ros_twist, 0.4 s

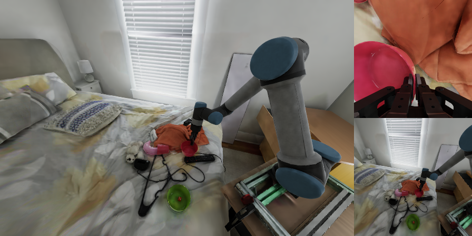R 453 286 54, -16 19 -97, 58 -78 -25, 3. Camera -61 661 696, 75 -35 -57, -41 -91 3

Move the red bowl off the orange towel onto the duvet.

twist: {linear: {x: -0.005, y: 0.297, z: 0.008}, angular: {x: 0.04, y: 0.09, z: 1.32}}
gripper: {position: 0.000}
